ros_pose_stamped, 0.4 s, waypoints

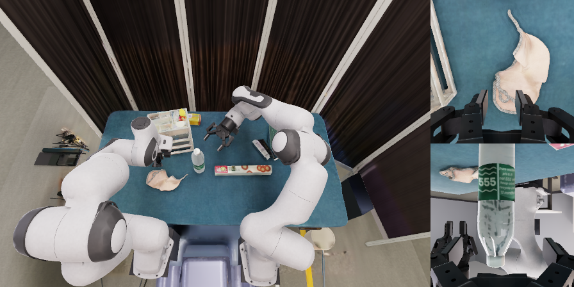R 452 4 175, -75 60 -27, -62 -78 -1, 85. L 349 249 171, 0 0 -100, -100 -6 0, 31. Camera -100 -48 1187, 48 3 -87, 6 -100 0
right_pose: {position: {x: 0.4524, y: 0.0036, z: 0.1746}, orientation: {x: -0.752, y: 0.261, z: 0.571, w: 0.202}}
right_gripper: {position: 0.0850}
left_pose: {position: {x: 0.3494, y: 0.2489, z: 0.1708}, orientation: {x: 0.727, y: -0.687, z: 0.000, w: 0.002}}
left_gripper: {position: 0.0309}

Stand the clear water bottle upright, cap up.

right_pose: {position: {x: 0.4582, y: 0.0049, z: 0.1684}, orientation: {x: -0.751, y: 0.255, z: 0.576, w: 0.197}}
right_gripper: {position: 0.0847}
left_pose: {position: {x: 0.3502, y: 0.2498, z: 0.1705}, orientation: {x: 0.731, y: -0.682, z: -0.003, w: 0.002}}
